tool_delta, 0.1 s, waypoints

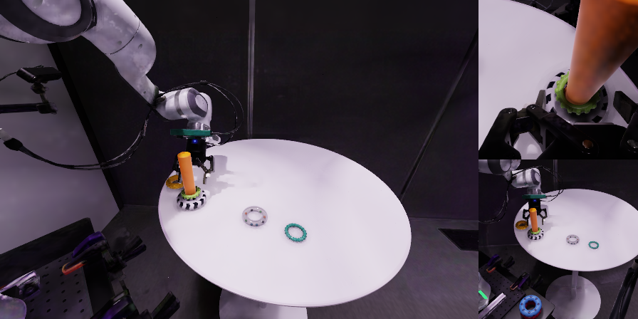R -172 388 527, -6 72 -69, -99 2 10, 84. Camera 454, -1 48 88, 100 1 0

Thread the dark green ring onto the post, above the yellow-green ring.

R481467469498502500500
